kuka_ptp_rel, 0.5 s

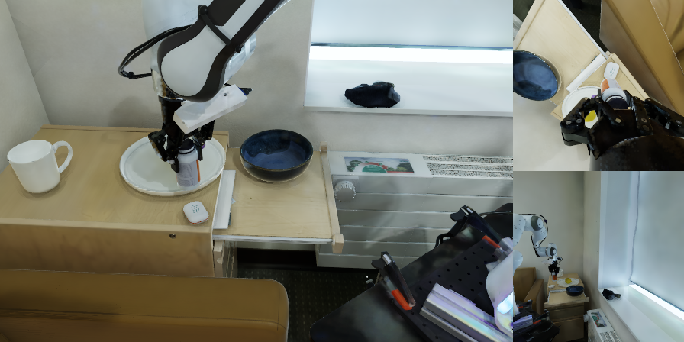R joints 28 33 4 -106 -6 141 23, 551 346 325, 3 0 -100, -19 98 0, 51. Camera -71 564 829, 66 -41 -64, -53 -85 0

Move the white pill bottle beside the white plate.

PTP_REL {A1 2.62, A2 7.47, A3 0.17, A4 10.12, A5 -0.13, A6 -2.86, A7 2.35}
GRIP(10.4)
